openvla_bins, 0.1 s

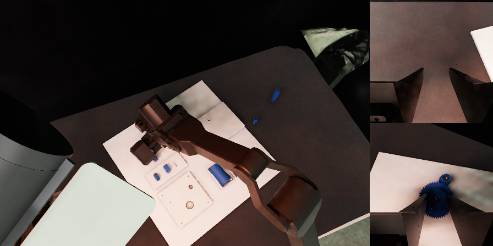R -89 34 804, -39 3 92, 67 -67 31, 29. L -319 190 650, -18 -9 98, 93 -33 14, 42. Camera 778, -1 -42 -91

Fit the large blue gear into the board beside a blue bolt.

128 129 129 128 128 128 56 128 128 128 128 128 128 126
